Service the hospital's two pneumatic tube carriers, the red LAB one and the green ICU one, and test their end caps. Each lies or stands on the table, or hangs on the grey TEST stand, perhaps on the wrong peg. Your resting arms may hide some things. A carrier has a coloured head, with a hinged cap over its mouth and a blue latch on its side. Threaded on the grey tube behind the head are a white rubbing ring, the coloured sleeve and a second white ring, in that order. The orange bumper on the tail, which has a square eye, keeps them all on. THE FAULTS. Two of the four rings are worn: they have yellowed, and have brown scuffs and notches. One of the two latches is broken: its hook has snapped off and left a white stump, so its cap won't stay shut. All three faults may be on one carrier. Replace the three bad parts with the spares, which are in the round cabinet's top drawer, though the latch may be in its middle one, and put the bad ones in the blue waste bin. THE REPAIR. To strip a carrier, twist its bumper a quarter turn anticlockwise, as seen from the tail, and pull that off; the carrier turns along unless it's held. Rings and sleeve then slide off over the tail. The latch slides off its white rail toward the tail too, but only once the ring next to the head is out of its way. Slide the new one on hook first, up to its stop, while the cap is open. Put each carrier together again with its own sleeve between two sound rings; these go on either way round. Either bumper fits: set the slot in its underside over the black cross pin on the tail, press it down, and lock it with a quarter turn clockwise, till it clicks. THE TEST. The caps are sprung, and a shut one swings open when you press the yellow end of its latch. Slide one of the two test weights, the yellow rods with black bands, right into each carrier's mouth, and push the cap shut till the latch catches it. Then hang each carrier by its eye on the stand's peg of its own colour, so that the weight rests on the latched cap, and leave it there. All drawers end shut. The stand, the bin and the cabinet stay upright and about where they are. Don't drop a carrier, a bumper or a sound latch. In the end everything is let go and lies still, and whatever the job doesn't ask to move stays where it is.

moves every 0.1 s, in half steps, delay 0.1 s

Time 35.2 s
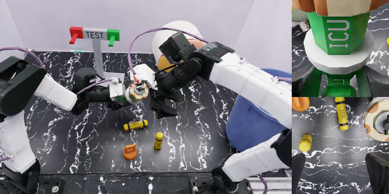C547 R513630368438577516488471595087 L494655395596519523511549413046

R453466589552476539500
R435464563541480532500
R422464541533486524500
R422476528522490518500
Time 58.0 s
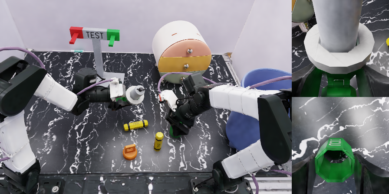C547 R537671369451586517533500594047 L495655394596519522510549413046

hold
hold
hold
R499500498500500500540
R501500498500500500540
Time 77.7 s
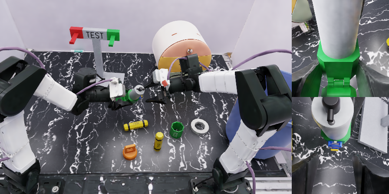C547 R505648392405532502485450585045 L494654394596519522511549413046

R485520508499506498492
R486520506497506497500
R488522505497506497500
R491524504495508496500
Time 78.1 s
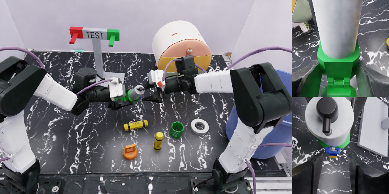C547 R502649393405532502485449585036 L494654394596519522511549413046

R491522504495508496500
R491526502495506496500
R494526500495506496500
R500524500495506496500
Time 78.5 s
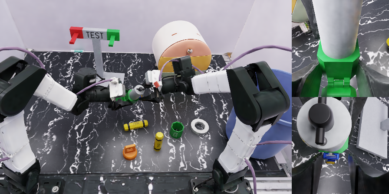C547 R500650394405532503486449585036 L494654394596519522511549413046

R502520499495506496500
R504518495495504496500
R504518495495504496500
R504518495495504496500
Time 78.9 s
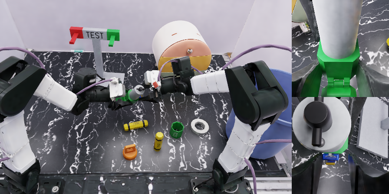C547 R500651395405532504487449585036 L494654394596519522511549413046

R504518495495504496500
R505516495494504498500
R505512497
R502506499
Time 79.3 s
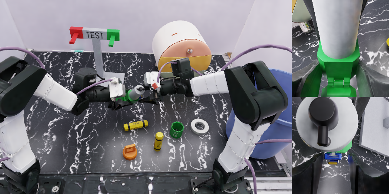C547 R500653394406533505487451586036 L494654394596519522511549413046

hold
hold
hold
hold
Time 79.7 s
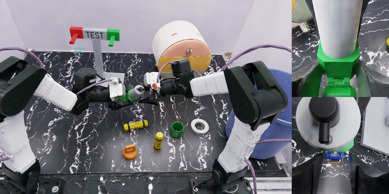C547 R500653394406533505488451586036 L494654394596519522511549413046

R502500501500500500464
R502500501500500500464
R502498501500500500477
R500500500500500500480
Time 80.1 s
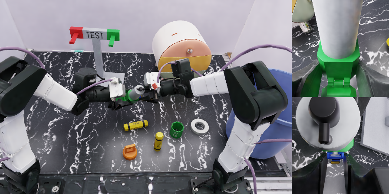C547 R500653394406533505488451587021 L494654394596519522511549413046

R500500500500500500480
R500500500500498500480
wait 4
R502486492
R508474486
R512462480
R515450475
R518442474
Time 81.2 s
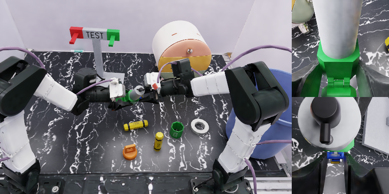C547 R501652392406534504487452587021 L495655394596519521510549413046

R518442474 L499498504
R532448480 L499498504
R547454486
R564448495492508500490
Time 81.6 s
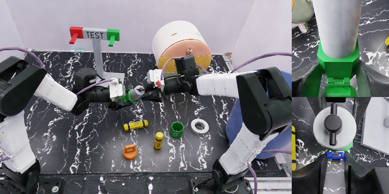C547 R505647390406534505487453587022 L495655394596519522510549413046

R568436502483516495490
R575404506471534494490
R583382506459546491490
R598376500451560491490
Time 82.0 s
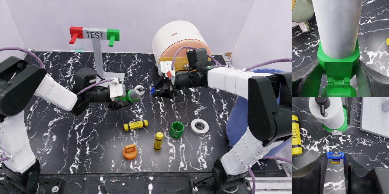C547 R516637392408538513498463593021 L494655394596519522511549413046

R607378496445570489490
R614390484446574491490
R617394476448576492490
R619398468454578496490
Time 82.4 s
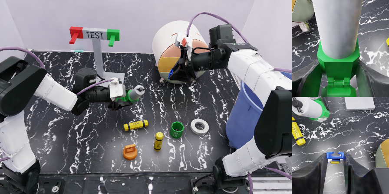C547 R532619394418546534528481594021 L494655394596519522511549413046

R618398464459578497490
R620402454467580499490
R624404449471582498490
R627410444477588500490
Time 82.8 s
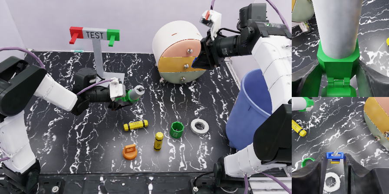C547 R550603391435553555561494579022 L494655394596519522511549413046

R628416440479592500490
R630432436481594501490
R630442434484598500490
R630460434484598500490
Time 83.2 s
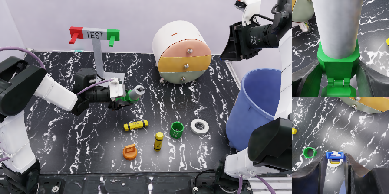C547 R570592385464559573589499545022 L494655394596519522511549413046

R628470434484600500490
R628488435483600502490
R625500437483600502490
R621522436482600503490
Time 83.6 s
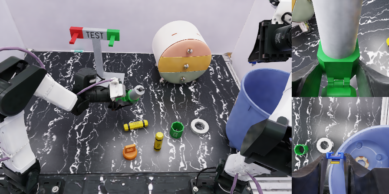C547 R589591377499566575600502500022 L494655394596519522511549413046

R619532435481600503490
R611552435479596502490
R603566435476592504490
R578572449483572502490
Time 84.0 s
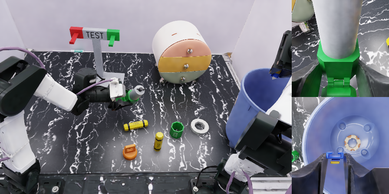C547 R604599368525577559590503457022 L495655394596519522511549413046

R558566464491554495490
R538564481501534490490
R529558493508522486490
R527556501512514485490
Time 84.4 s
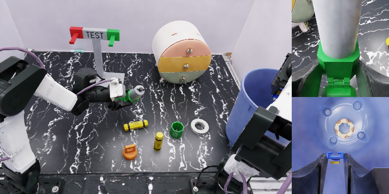C547 R607615362531584545581501442022 L495655394596519522510549413046

R529554508515512483490
R530542512515510483490
R530530512515510483490
R530506512515510483490
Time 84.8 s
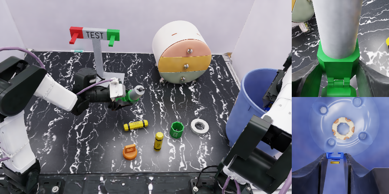C547 R607626362532583545581501441022 L495655394596519522510549413046

R528490512512510485490
R526480509512508487490
R523480506509508488490
R520482503509508488490
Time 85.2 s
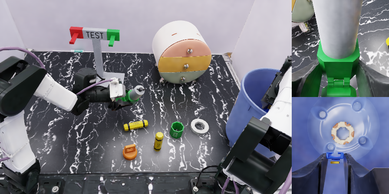C547 R609627363534582547580501440022 L495655394596519522510549413046

R520484503507508489490
R516484502507508489490
R513490499504506493490
R506496500
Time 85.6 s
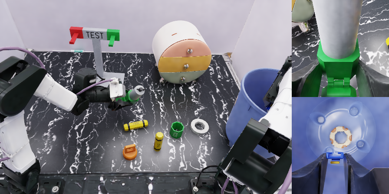C547 R611625364539578549579499438022 L495655394596519522510549413046

hold
R501504498
R498504499
hold
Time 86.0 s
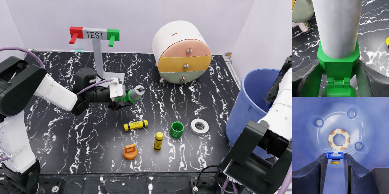C547 R611625364540578549578499437022 L495655394596519522510549413046

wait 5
R498502499499500502529
R498502499499500502529
R498502499499500502527
hold
hold
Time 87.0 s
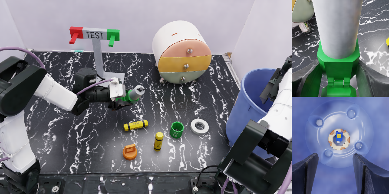C547 R611625364540578549578499437049 L495655394596519522510549413046

hold
hold
R498498499
R498496499
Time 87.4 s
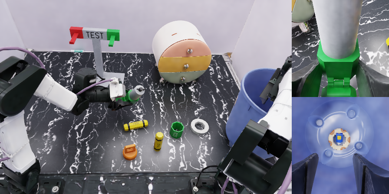C547 R611625364540578549578499437049 L495655394596519522510549413046

R499474498
R499454498
R500412500
R502378501
R499372498
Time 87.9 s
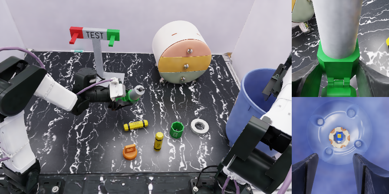C547 R612616365540578549578499437049 L495655394596519522510549413046

R494384490
R471418515502486499500
R452442545508472492500
R429464584520458489500
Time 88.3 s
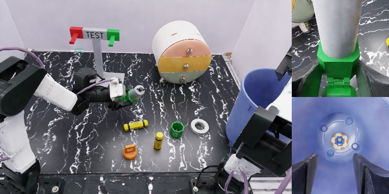C547 R611600368541575552580499440049 L495655394596519522510549413046

R419462613529450485500
R423466630542454484500
R425474637547456486500
R419482637551458489500
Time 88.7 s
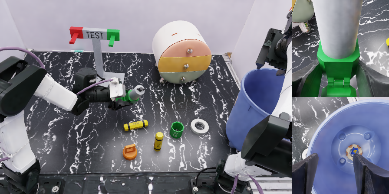C547 R598601384527568568593500463049 L495655394596519522510549413046

R416480641555460490500
R409482637558462491500
R404486631560462494500
R401494620561464496500
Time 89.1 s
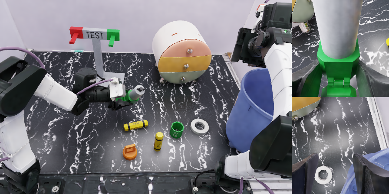C547 R583609402512556582599502484049 L495654394596519522510549413046

R397496613563466497500
R394504599563468497500
R391510588565470499500
R406510572561476498500
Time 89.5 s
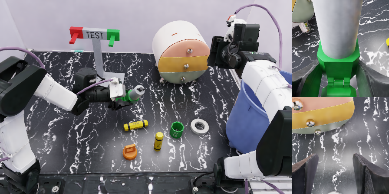C547 R567620414497540591600503503049 L495654394596519522510549413046

R418510558558480499500
R440492544552488498500
R457476534549492497500
R476456527540496498500
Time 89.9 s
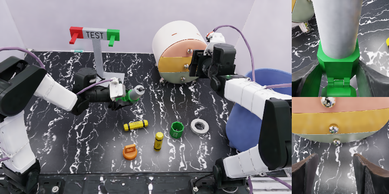C547 R556631419487527595599503513049 L495654394596519522510549413046

R490450520534498497500
R496452515526500497500
R497466510518500497500
R498474508512500495500
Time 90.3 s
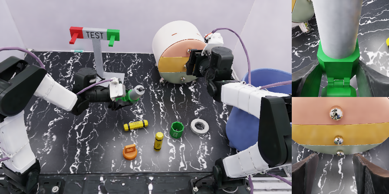C547 R555627421486517598599502514049 L495654394596519522510549413046

R498480506510500494500
R498484506509500496500
R497488503507500498500
R499494502
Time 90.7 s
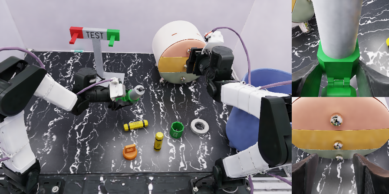C547 R554624421487513598599500514049 L495654394596519522510549413046

hold
R500504500
R501506498
R501506498
R501506498
R501504498
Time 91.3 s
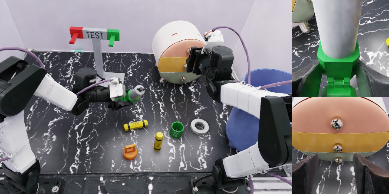C547 R554624421487512598599499514049 L495654394596519522510549413046

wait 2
R497498520
R495494542
R495492542
R493470548
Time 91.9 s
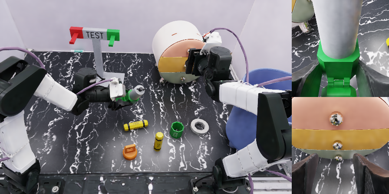C547 R554629425487517598599499513049 L495654394596519522510549413046

R494452544508500500500
R494450544510500501500
R495460542508500500500
R497470534
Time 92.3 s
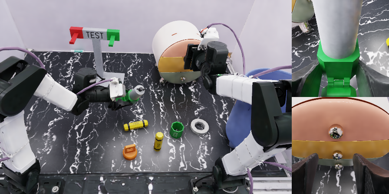C547 R553627430487516598599499514049 L495654394596519522510549413046

R497470532506500500500
R496466528508500500500
R496464528508500500500
R498464529508500500500
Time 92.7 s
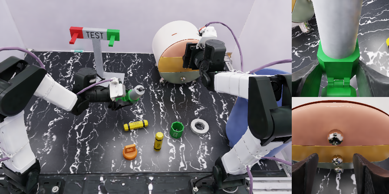C547 R553628432487517598599499514049 L495654394596519522510549413046

R497464532508500500500
R496464528508500500500
R498464522508500500500
R500464516510500501500
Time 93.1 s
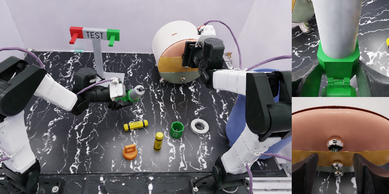C547 R552628435487518598599499514049 L495654394596519522510549413046

R500462515510500501500
R500462515510500501500
R500462515510500501500
R499466512508500500500
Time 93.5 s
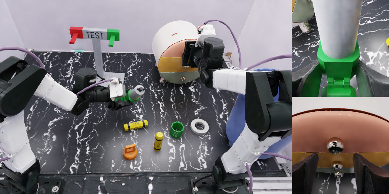C547 R552627436487516598599499514049 L495654394596519522510549413046

R500476508506500500500
R499490504
hold
hold
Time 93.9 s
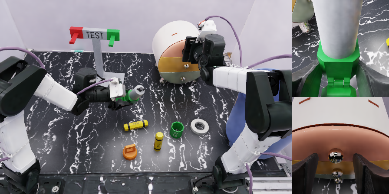C547 R552623437487514598599499514049 L495654394596519522510549413046

hold
R502502501500500500460
R502500501500500500460
R500500500500500500462
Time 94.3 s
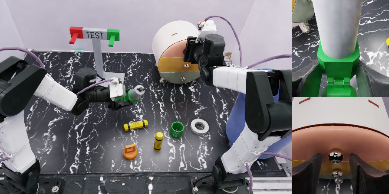C547 R552624437487513598599499513022 L495654394596519522510549413046

R498502499499500502479
R498500499499500502479
R501500498499500502479
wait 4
R503500474
R506502450
R510502426
